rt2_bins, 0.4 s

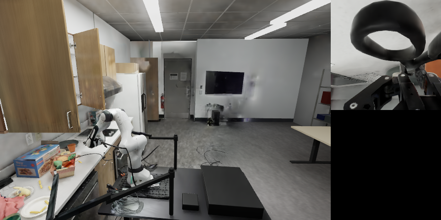R 657 -391 87, 65 -36 -67, 47 88 -1, 19. Camera -377 1211 887, 9 -97 -23, -100 -10 0

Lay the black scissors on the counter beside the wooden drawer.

0 127 127 105 128 128 127 254
